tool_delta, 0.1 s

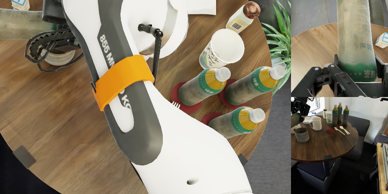R -33 676 298, -54 84 -4, 0 4 100, 60. Camera 848, 23 95 23, 97 -24 0

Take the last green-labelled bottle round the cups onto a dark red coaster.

R465457440500465501460
